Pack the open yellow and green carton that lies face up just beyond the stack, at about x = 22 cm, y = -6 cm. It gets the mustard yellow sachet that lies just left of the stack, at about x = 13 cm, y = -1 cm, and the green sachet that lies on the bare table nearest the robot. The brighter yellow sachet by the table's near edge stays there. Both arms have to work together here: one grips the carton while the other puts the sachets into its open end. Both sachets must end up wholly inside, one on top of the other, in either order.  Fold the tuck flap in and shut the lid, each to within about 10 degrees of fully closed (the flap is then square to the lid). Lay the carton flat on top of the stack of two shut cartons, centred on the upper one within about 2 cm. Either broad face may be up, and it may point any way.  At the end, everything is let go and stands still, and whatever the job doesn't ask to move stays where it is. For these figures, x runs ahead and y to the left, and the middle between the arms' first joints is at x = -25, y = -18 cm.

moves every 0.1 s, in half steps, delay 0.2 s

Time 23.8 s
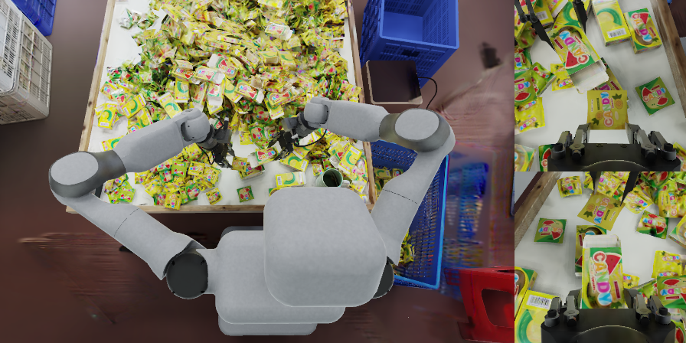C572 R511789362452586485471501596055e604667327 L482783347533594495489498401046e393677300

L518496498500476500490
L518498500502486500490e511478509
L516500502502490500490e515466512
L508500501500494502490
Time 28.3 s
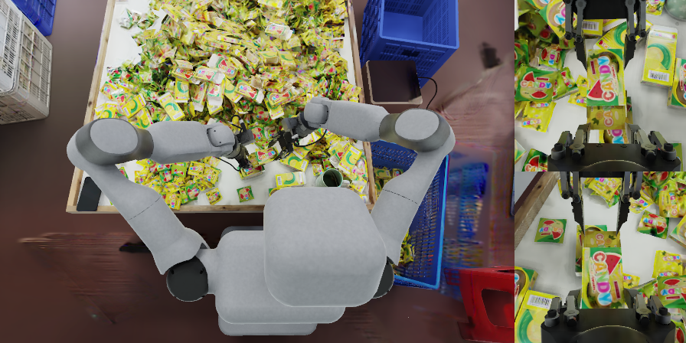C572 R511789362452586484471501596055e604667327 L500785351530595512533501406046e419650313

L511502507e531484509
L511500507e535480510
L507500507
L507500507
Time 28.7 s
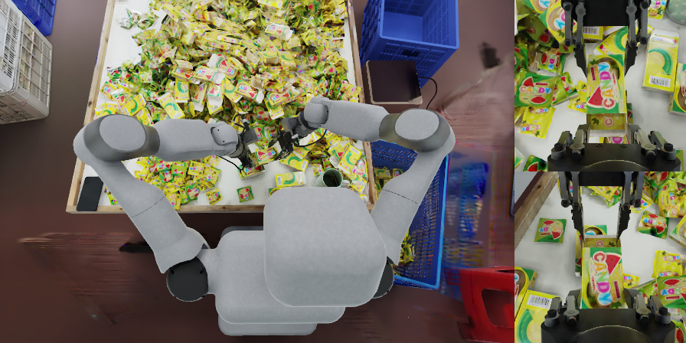C572 R511789362452586485471501596055e604667327 L502785352530595512533501406046e423648315

L506500505
L504500502e514492504
Le512492501
hold
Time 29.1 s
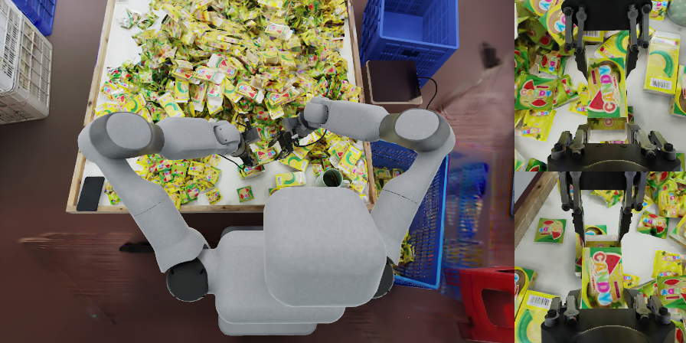C572 R511789362452586485471501596055e604667327 L504785352530595512533501406046e426647315

hold
hold
hold
L500500502500498500518
L500500502500498500518
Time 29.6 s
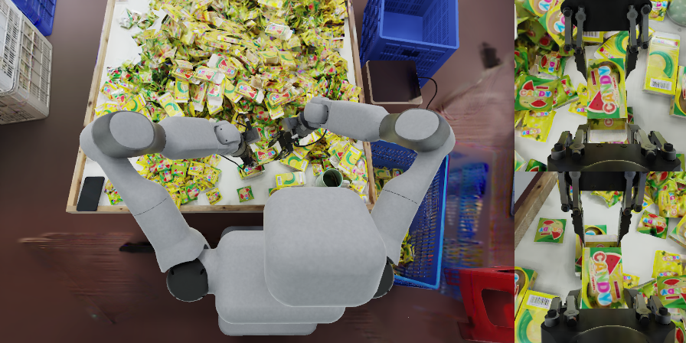C572 R511789362452586485471501596055e604667327 L504786353530595512533501406046e427646316

L500500500500500500516
hold
hold
hold
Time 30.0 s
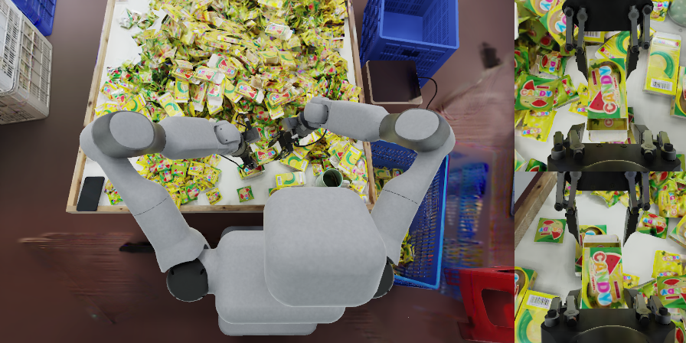C572 R511789362452586485471501596055e604667327 L504786353530595512534501406063e427646315

hold
L487478493500508500500
L473456485500516500500
L476468483500526500500
L488494483500534500500
L490506483500536500500
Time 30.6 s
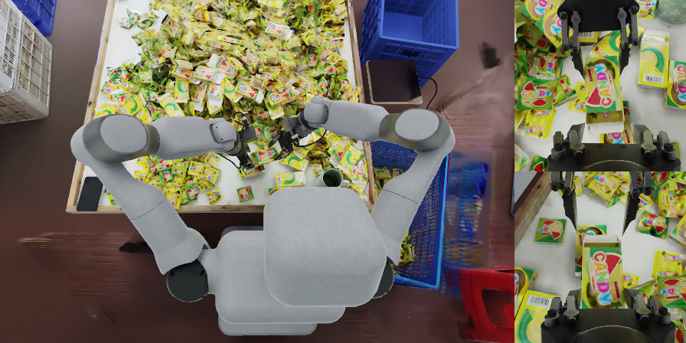C572 R511789362452586485471501596055e604667327 L501781350531595509525501403063e425643312

L490506483500534500500
L490508483500534500500
L492506483500536500500
L492508483500536500500
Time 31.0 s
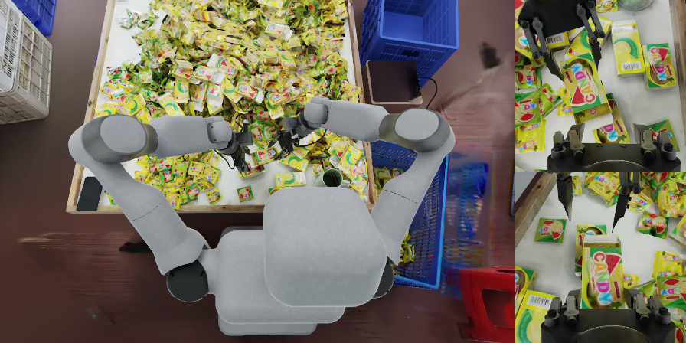C572 R511789362452586485471501596055e604667327 L498781345533595500496501400063e425642311

L490508483500536502500
L490508483498536502500
L492508483498536500500e501512510
L492508483500536500500e497514510
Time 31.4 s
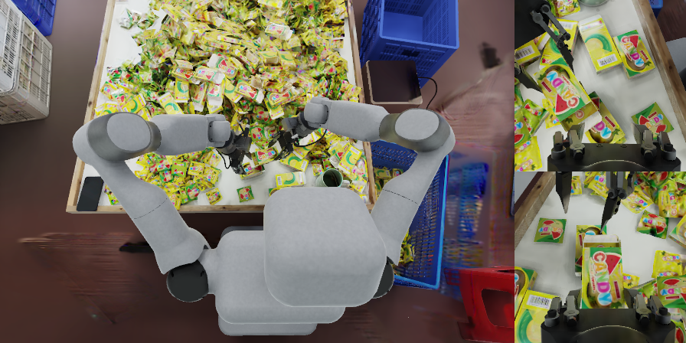C572 R511789362452586485471501596055e604667327 L496782341531595492473501404063e427642313

L496506481500536498500
L496506483498538500500
L494506483498538500500
L496506485500536500500
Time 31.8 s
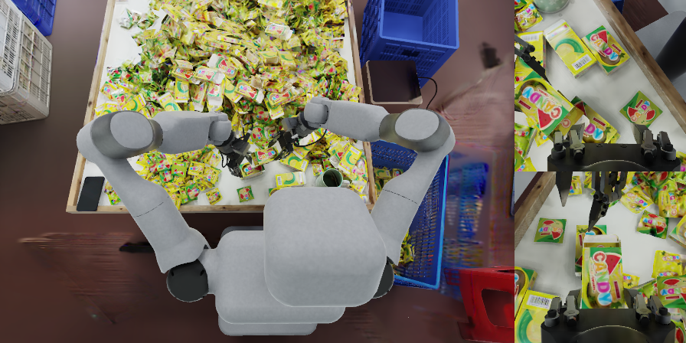C572 R511789362452586485471501596055e604667327 L493783337528594483448500414063e428644314

L494506481500536500500
L496506481500538500500
L494506481498538500500e505514511
L494506481498538500500e503514512
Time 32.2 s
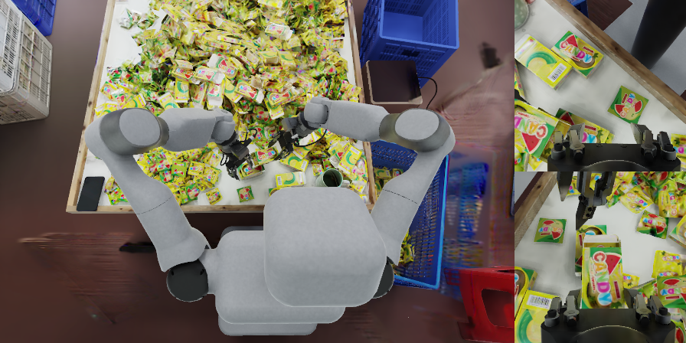C572 R511789362452586485471501596055e604667327 L490785334523594476427500431063e431645317

L498506484500536498500
L496514481500536500500
L496520481498536500500
L500530486498526500500
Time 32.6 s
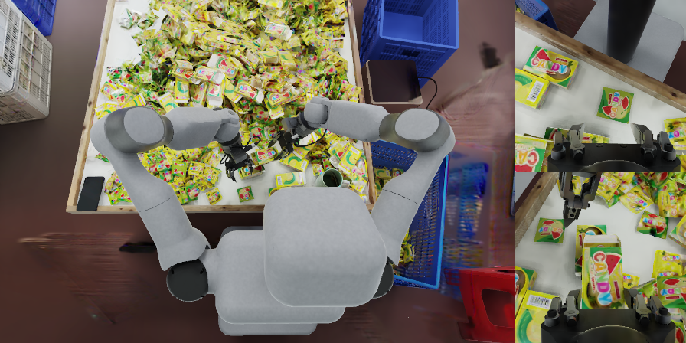C572 R511789362452586485471501596055e604667327 L487786331516594471412500453063e432647319

L501532494500512500500e492534517
L501530494500508500500e486536515
L502524496
L502520496498504498500
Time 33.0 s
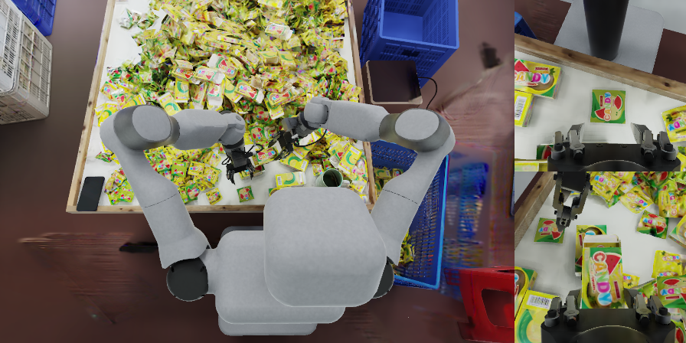C572 R511789362452586485471501596055e604667327 L486791329510594468405500468063e434651322

L500516498
L500514498500504500500
L500512498
L500510498e493516505
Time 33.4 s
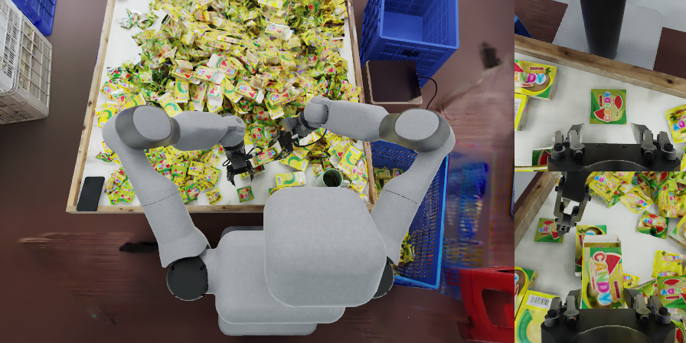C572 R511789362452586485471501596055e604667327 L486795328510594468405500470063e433655324

L500510498e489518505
L502510498500502500500
L502508498
hold
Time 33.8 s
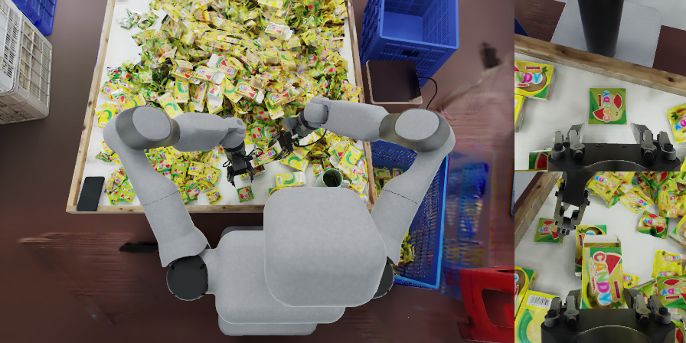C572 R511789362452586485471501596055e604667327 L486797328510594468404500471063e432657325

hold
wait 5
L500508496
L501516494
L501518490
